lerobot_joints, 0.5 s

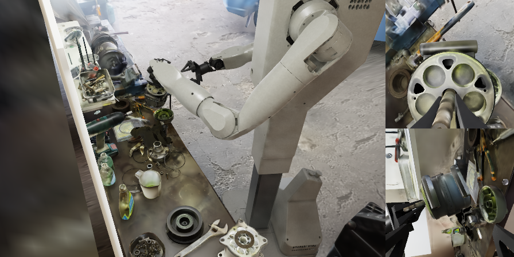R joints 38 -32 -15 103 -116 -30 11, 411 -402 166, 89 42 -17, -16 -6 -98, 90. L joints 40 6 -58 -78 -23 20 62, 552 -256 222, 4 -62 -78, -88 35 -33, 14. Camera 474 1092 1059, -6 -76 -64, -100 7 0
{"right_j1.pos": 37.8, "right_j2.pos": -32.0, "right_j3.pos": -15.1, "right_j4.pos": 102.9, "right_j5.pos": -116.5, "right_j6.pos": -29.5, "right_j7.pos": 11.3, "right_grip.pos": 100, "left_j1.pos": 39.8, "left_j2.pos": 5.8, "left_j3.pos": -57.9, "left_j4.pos": -78.0, "left_j5.pos": -22.8, "left_j6.pos": 19.5, "left_j7.pos": 62.1, "left_grip.pos": 16}

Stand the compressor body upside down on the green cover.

{"right_j1.pos": 37.7, "right_j2.pos": -31.7, "right_j3.pos": -15.3, "right_j4.pos": 102.9, "right_j5.pos": -116.5, "right_j6.pos": -29.8, "right_j7.pos": 11.4, "right_grip.pos": 100, "left_j1.pos": 45.8, "left_j2.pos": 0.6, "left_j3.pos": -61.2, "left_j4.pos": -67.8, "left_j5.pos": -20.6, "left_j6.pos": 27.5, "left_j7.pos": 76.1, "left_grip.pos": 0}
